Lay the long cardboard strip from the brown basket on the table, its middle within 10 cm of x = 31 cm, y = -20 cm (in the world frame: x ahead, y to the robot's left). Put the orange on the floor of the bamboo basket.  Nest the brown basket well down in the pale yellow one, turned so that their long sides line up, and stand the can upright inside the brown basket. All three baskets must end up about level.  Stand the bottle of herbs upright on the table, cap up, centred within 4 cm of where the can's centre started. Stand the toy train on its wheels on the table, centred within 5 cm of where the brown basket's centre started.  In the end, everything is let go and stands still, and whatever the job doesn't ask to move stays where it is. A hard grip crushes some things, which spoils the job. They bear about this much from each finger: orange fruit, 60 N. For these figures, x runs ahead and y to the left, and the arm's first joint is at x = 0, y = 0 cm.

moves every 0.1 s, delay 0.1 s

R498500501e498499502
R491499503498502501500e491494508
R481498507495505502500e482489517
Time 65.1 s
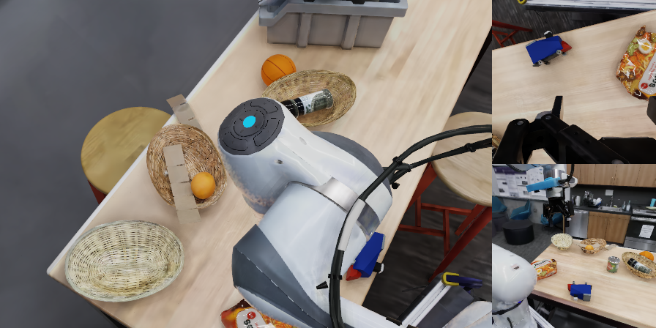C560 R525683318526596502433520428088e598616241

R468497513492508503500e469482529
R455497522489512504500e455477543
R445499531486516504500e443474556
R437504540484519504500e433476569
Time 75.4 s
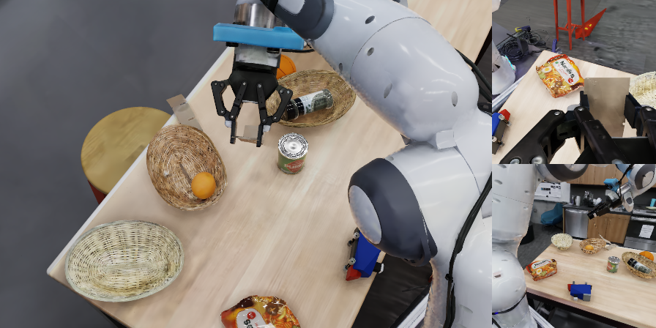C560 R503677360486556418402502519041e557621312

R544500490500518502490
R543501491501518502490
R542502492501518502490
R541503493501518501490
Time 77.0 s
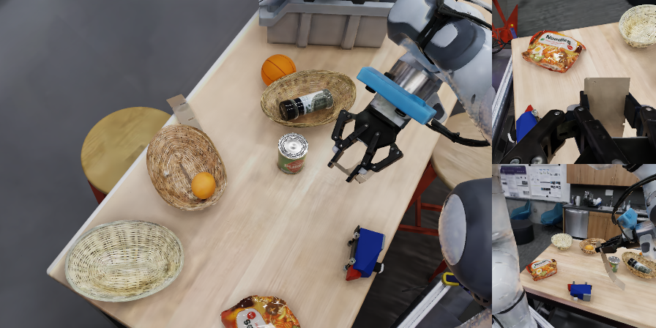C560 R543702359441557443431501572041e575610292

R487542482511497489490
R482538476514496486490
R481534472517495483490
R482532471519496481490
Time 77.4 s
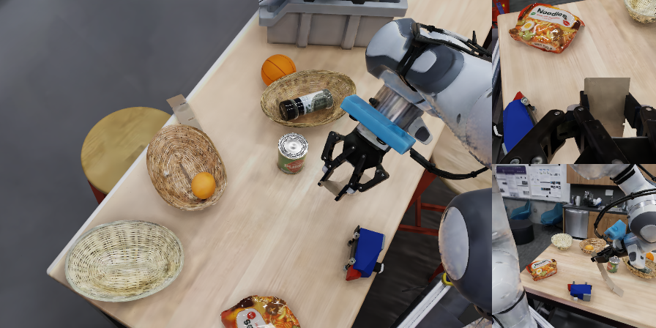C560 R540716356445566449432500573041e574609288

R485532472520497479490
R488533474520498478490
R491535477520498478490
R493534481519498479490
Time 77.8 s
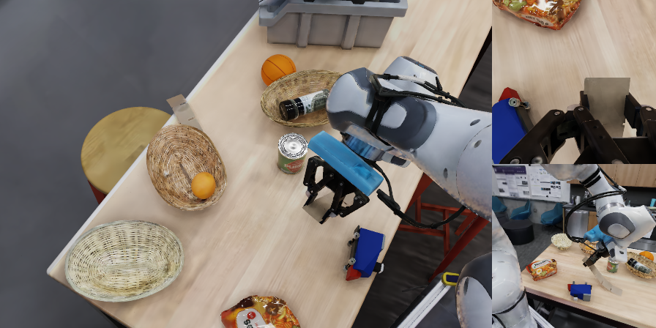C560 R534728349459583462431499572041e574607275

R497524486515498483490
R499520491512498486490
R500517495510498488490
R500516498509498489490
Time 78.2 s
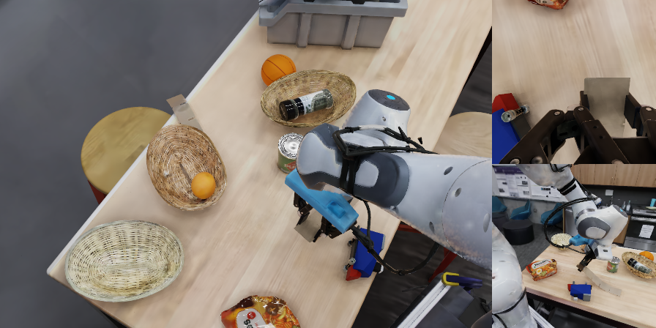C560 R532737345472593474431499572041e574607268

R499515498508498490490
R498509499506498493490
R498507500504497495490
R498505501503497496490
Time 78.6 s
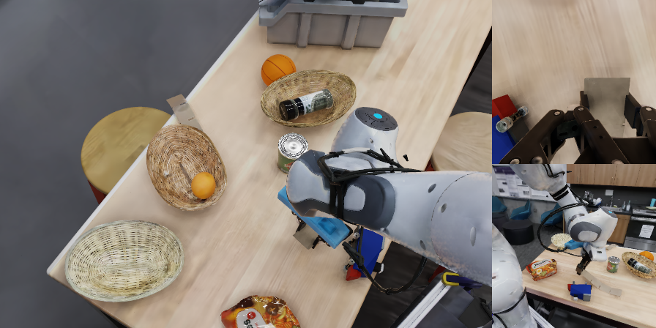C560 R532742344478596480431499572041e573607267

R497506502502497496490
R496507502501497497490
R495509502501497497490
R495509502501497497490
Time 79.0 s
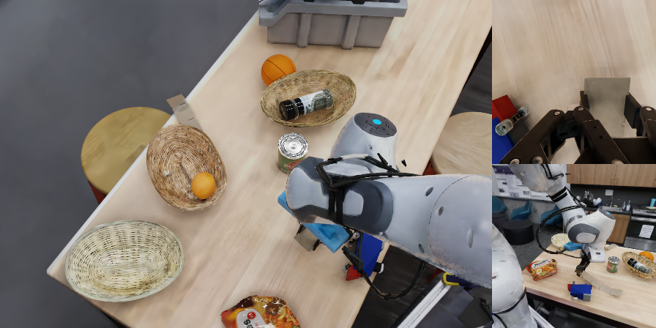C560 R533744343479596482431499572041e573607267

R494507502500497497490
R494504502500497498490
R494502503500497498490
R493501504500497498490
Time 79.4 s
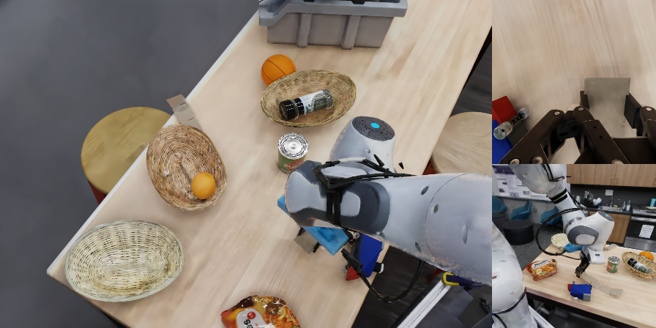C560 R533746343480596482431499572041e573607268

R493501504500497498490
R494500504500498498490
R496500505
R498500504
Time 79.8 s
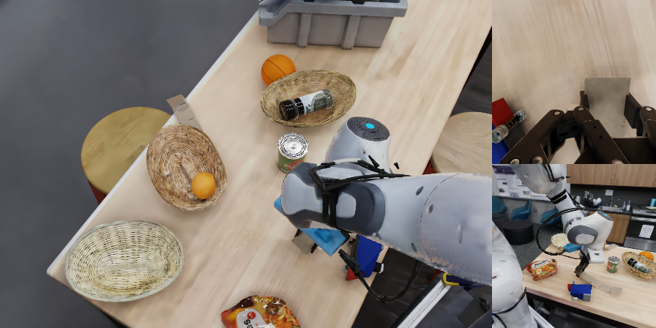C560 R532746343481596482430500571041e572607269

R500500503
hold
hold
hold
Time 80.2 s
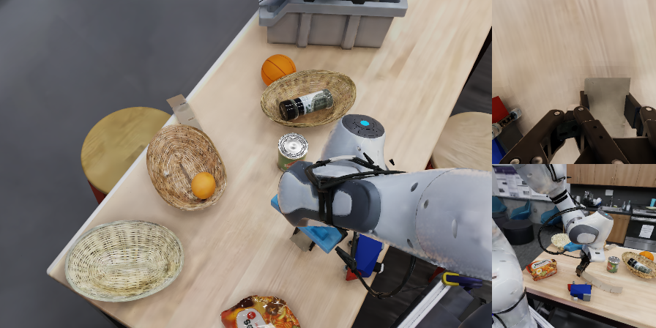C560 R531746344482597481429501571041e571607270

R501499499
R501499499
R501499499
R501499499
hold
hold
R501499499
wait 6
R501499499500500500526
R501499499500499500526
R501499499500499500526
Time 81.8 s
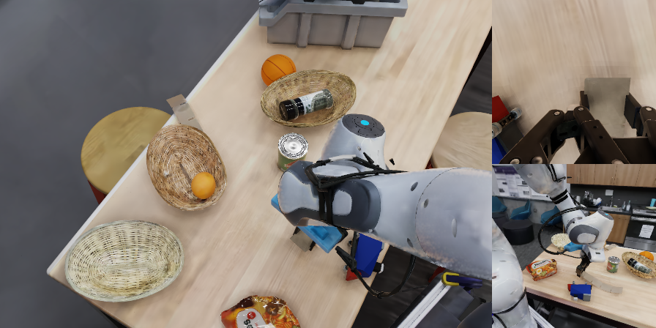C560 R531746344482597481430501571045e571607270

R500499499500499500517
R500499499500500500508
hold
hold
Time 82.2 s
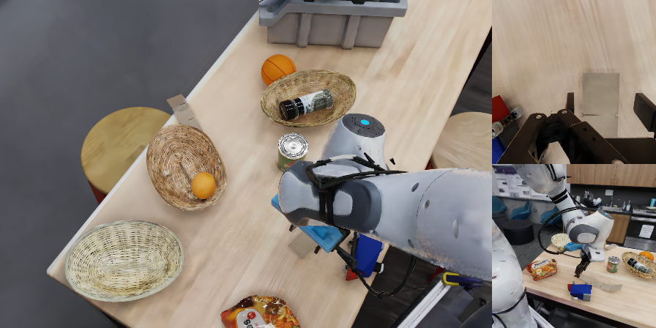C560 R531746344482597481429501571066e572607270

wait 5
R502492501
R503484503
R502466508500498500500
R499450513501497499500
R484455517500491498500
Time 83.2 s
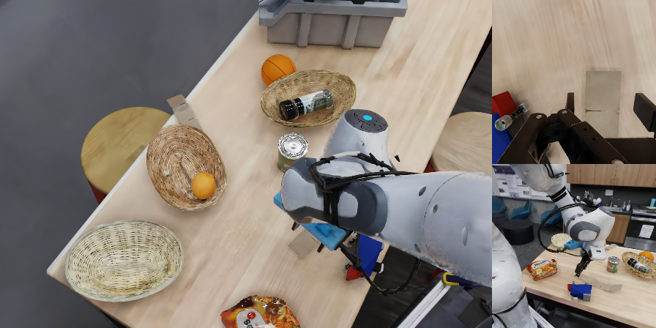C560 R533742344483597480428502570066e572607267

R470467517500486496500
R459482516499483494500
R451493515498481493500
R446499516497480492500
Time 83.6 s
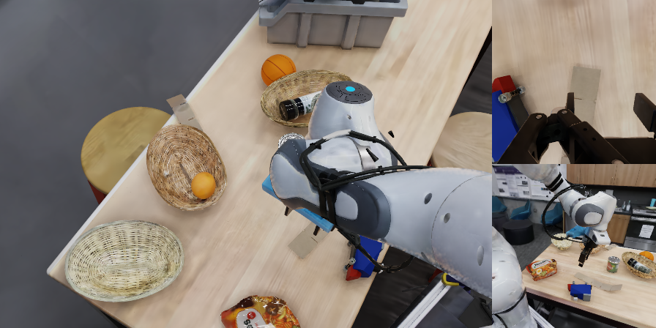C560 R527730347490598481420504560066e572607264

R445501518497480492500
R444502520497480492500
R444502520497480493500
R443502520498480493478
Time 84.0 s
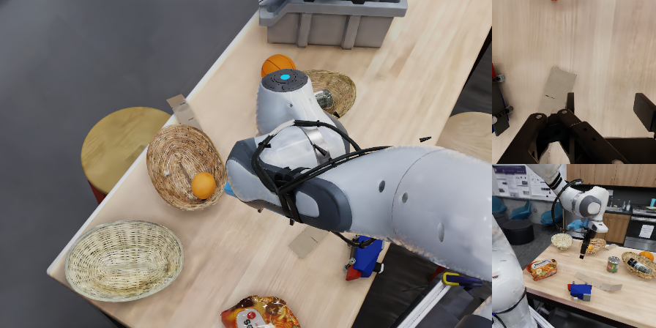C560 R515728351503598480410512542066e567607273

R443502519498480493478
R442502518498480493482
R441502518499480493492
R441503518499480493500
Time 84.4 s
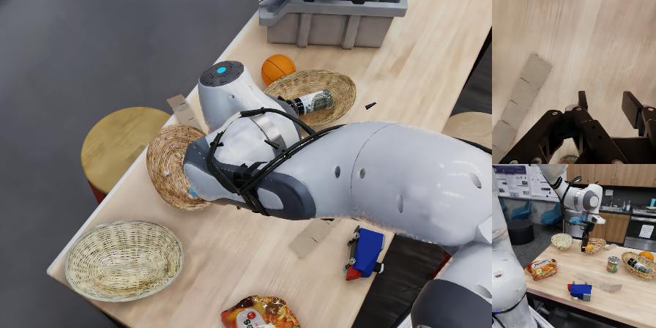C560 R502726355515597483405519523044e561609283

R441503517499481493500
R440504517499481493500
R440504516500481493500
R439505516500481494500
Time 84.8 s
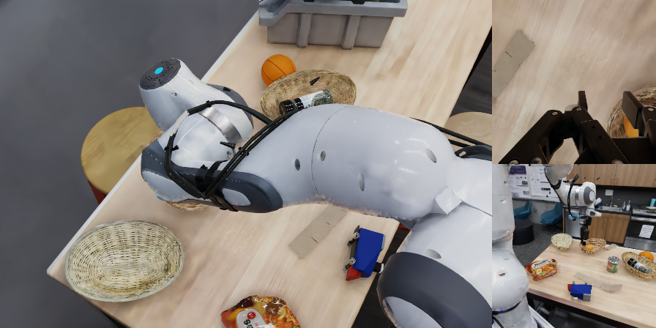C560 R489724359526596490404527505044e554613292

R439506515500480494500
R439506515501480494500
R439506514501479494500
R438507514500479494500
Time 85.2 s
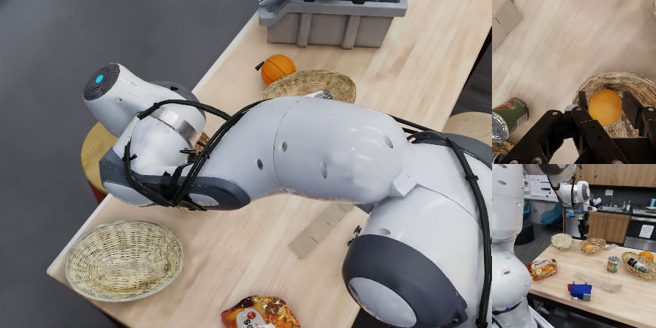C560 R476722364534594500406534490044e546618299

R438507513500478494500
R441508513500479495500
R446510511499481496500
R453511508498483496500
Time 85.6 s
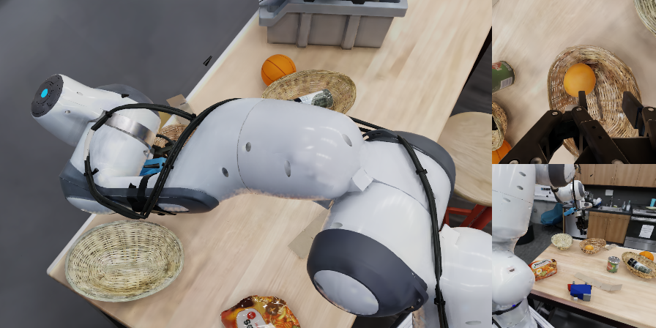C560 R462720368539591512412541475044e537624304

R464512505497487497500
R468513504497489498500
R471513502497490498500
R473512501497490498500
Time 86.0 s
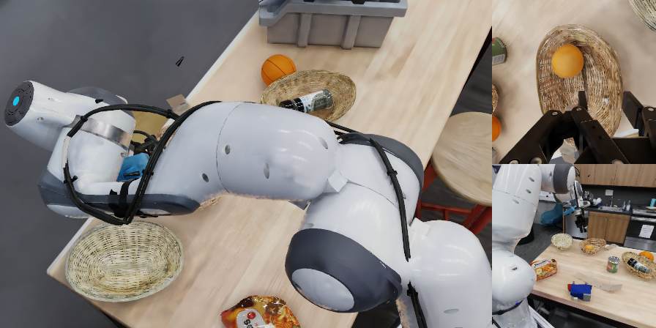C560 R455719370540590517416543468044e532629306

R474512500497490498500
R475513499497490498500
R475513499497491498500
R476514499497491498500
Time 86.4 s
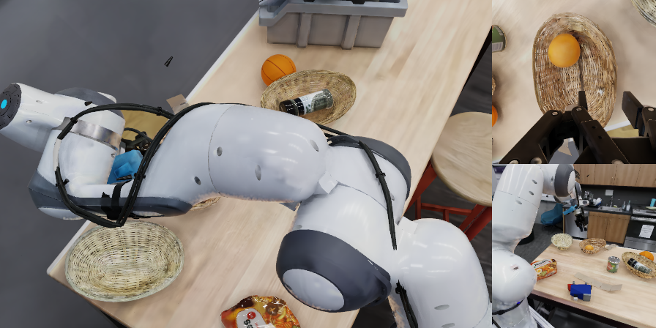C560 R451718372540589521418545465044e530632307

R477514498497491498500
R480515498497492498500
R483515497497494498500
R485515496497495499500
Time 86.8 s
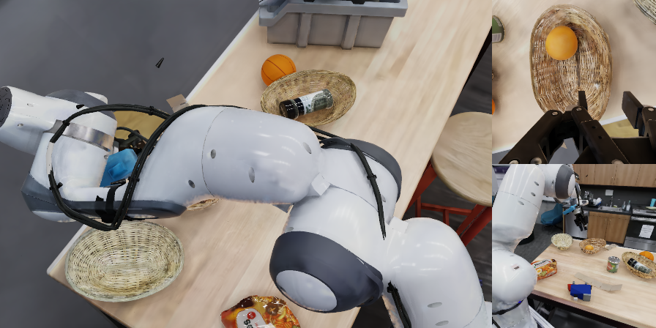C560 R449718373540589523420546462044e528633307

R486515496496495499500
R487515496496495499500
R487515495496495499500
R489514496497496499500
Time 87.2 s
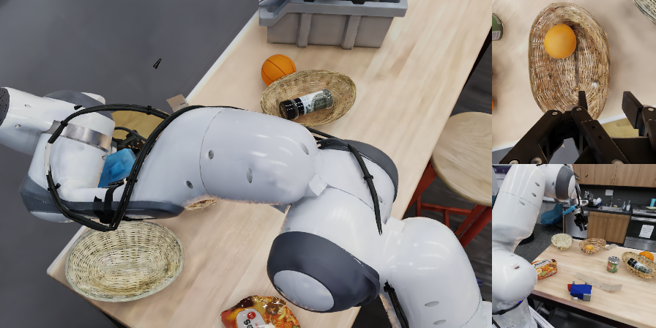C560 R448719373540589523421546461044e527634307

R492510497498497499500
R495505498
hold
R501497500
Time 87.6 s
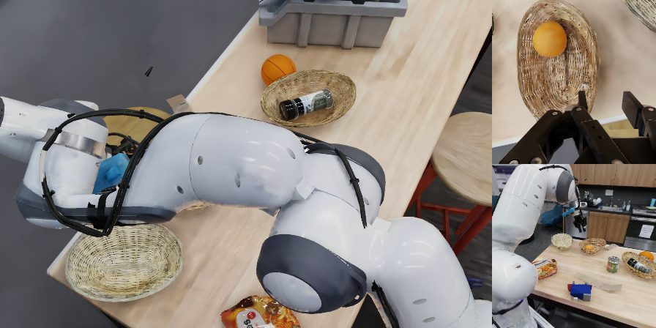C560 R445723372541589523423546457044e524637308

R502496500
R502497499
R502499498
R502500498
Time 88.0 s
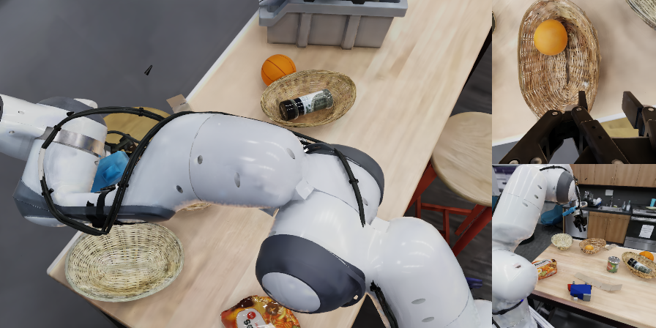C560 R445722372540589522422546457044e524637308

R502500498
R502500498
R502500498
R502500498
R502499498
R502499498
R502499499
R502499499
R502500499
R502500499
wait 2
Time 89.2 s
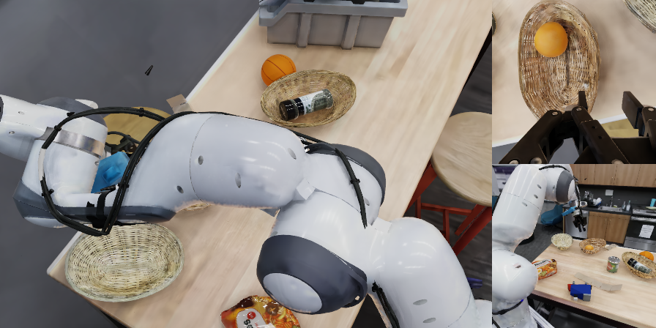C560 R445722371541589522423546457044e524637307

hold
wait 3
R498501501
R503512503500502501500
R507523505
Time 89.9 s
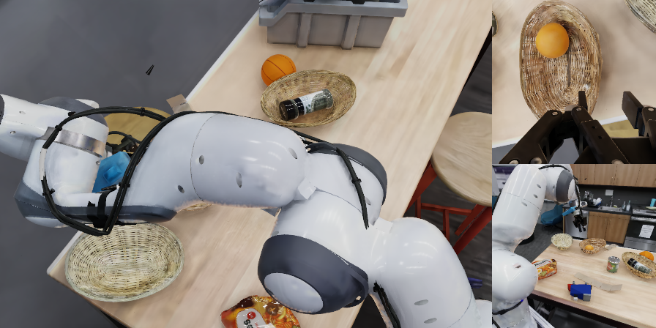C560 R446722371541589522423546457044e525636308

R511532507500503501500
R513537508500503501500
R512536507
R510533507
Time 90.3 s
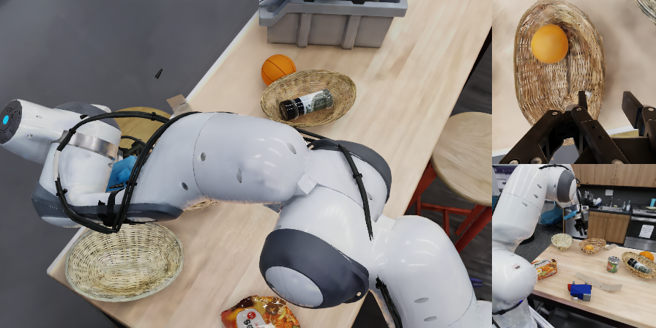C560 R450730373541589521422546458044e526636309

R507527505
R504522505
R501516504
R499512503
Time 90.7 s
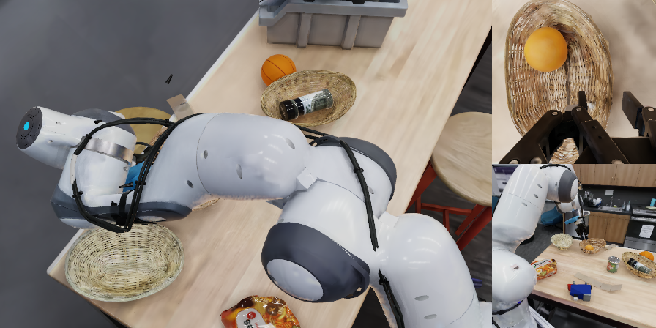C560 R453737374541589520422546458044e527637310

R497508503
R496506503
R495505503502501501460
R495504503502501501460
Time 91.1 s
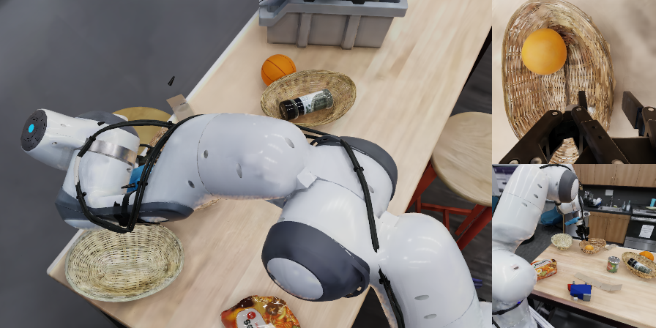C560 R454738374541589519421545458042e527637311

R495504503502501501460
R496504503502500500470
R497504503501500500481
R498503503501500499491
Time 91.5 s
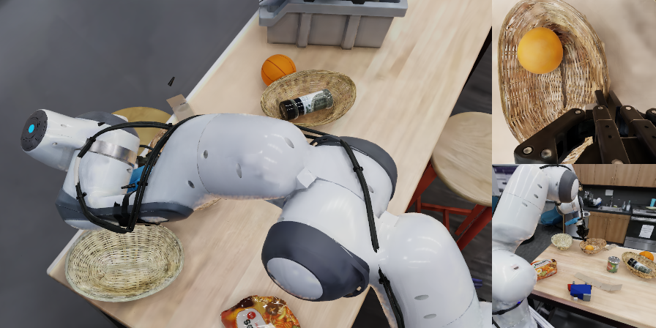C560 R453739375540589520421545459009e527637311

R498503502501500500493
R498503502501500500493
R497503502501500500493
R497502501
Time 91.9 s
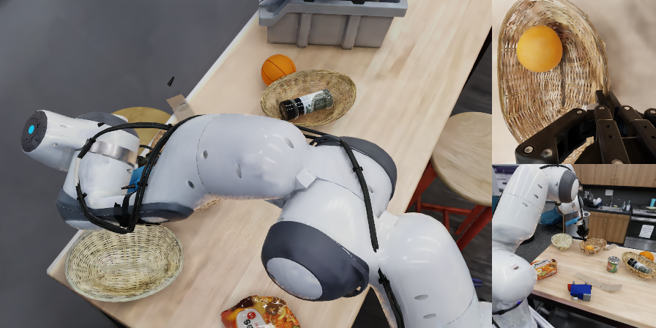C560 R453739375540589520421545459007e527637311

R498502501
R498502501
R498502501
R498480501
R498458501
R499436500
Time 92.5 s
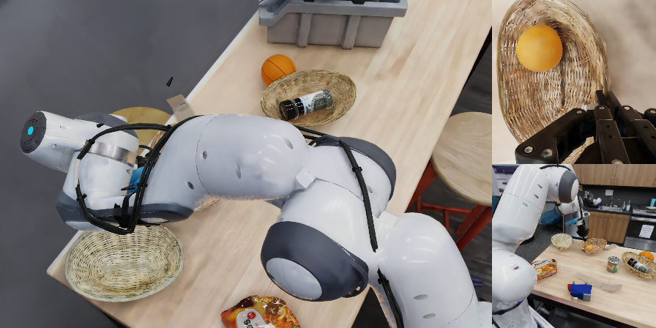C560 R453738376540589521421545460007e527637310

R502419498
R504431494498499498493
R506451491496498498493
R506473489495497498493
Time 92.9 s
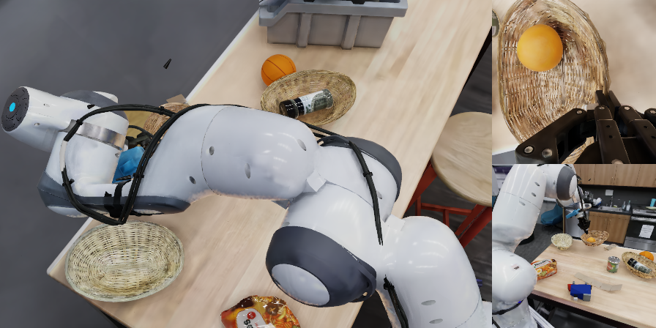C560 R451722378540589524419546463007e528634308

R507486490495497498493
R507489491495498498493
R507489491495498498493
R506489493496498499493
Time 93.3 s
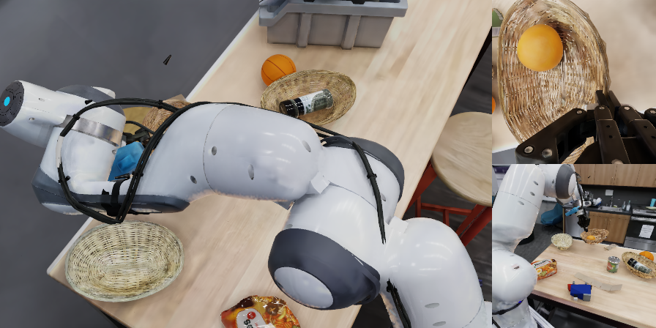C560 R451720377540589523420546461007e528633308

R504489495
R503491497
R503495499
R502499500
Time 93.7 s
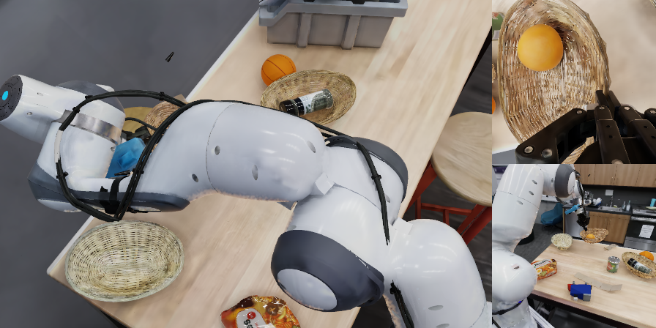C560 R452717375540589521421545459007e529632307

R502503500
R502504500
R502504500
R501503501
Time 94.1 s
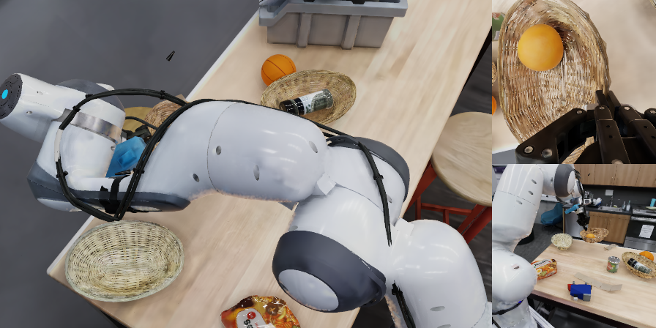C560 R453717375541589521421545459007e529632307

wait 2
R498500500
R498500500
R498500500
hold
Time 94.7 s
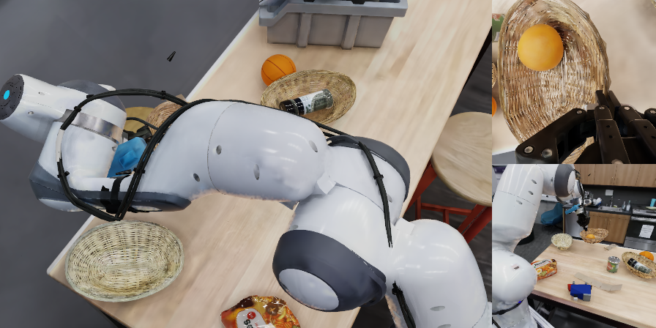C560 R453717375541589520421546458007e529632307

hold
hold
hold
hold
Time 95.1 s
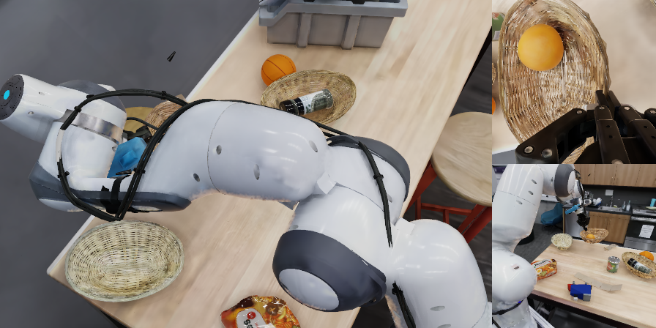C560 R453717375540589520421545458007e529632307

hold
R499500486501493500493
R497499472501485500493
R498498460501477499493
R501495455501473498493
R504493455502471497493
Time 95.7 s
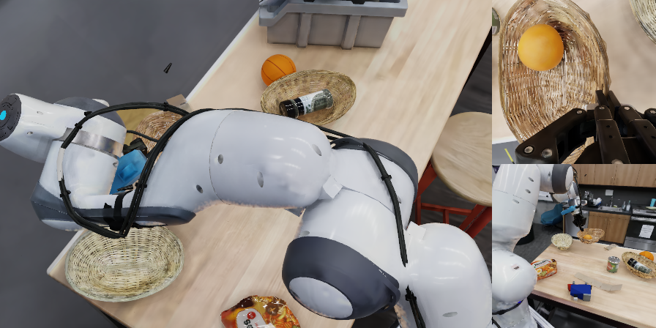C560 R450719367536590524426543449007e532628303

R506493456503470497493
R505494458503469498493
R505494458503469498493
R504494459503469498493
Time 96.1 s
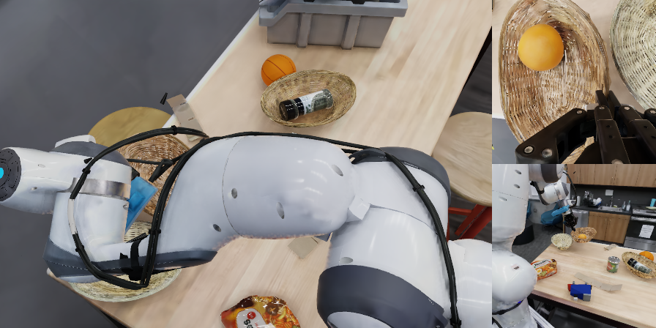C560 R448718352528590533443543430007e538620295

R503493459503470498493
R502492459503470498493
R500492459503470499493
R499491459503469499493
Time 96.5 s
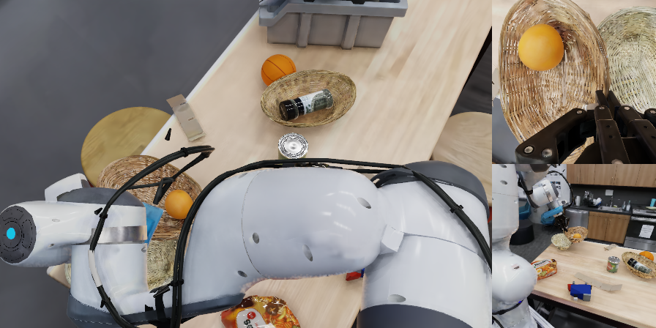C560 R448719338518590539465543417007e544615286

R499491459503469499493
R498490460503469499493
R497490459503470499493
R497497464503473499493
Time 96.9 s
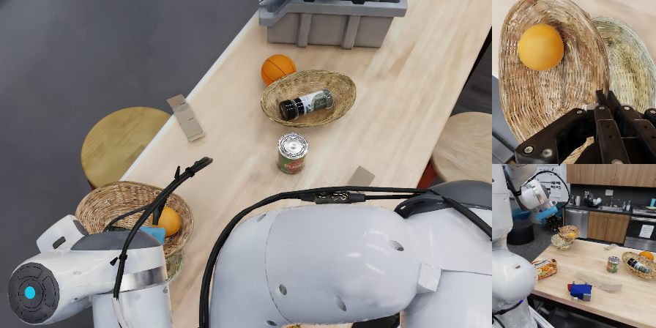C560 R447719324506590543490544411007e550611278

R497504467503475500493
R497515479502482500493
R496520490502488500493
R495521498502493500493
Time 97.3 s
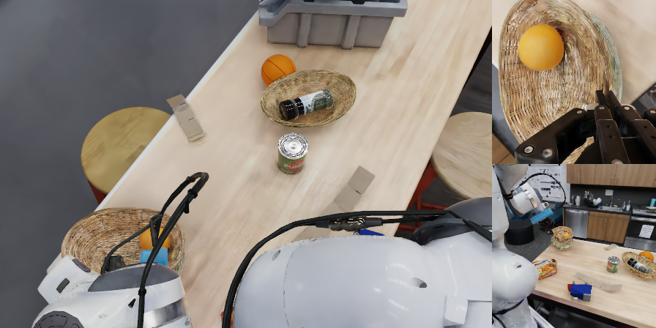C560 R447722314497590544508544411007e554610273

R492514501502496500493
R489513503
R487511503
R487511503
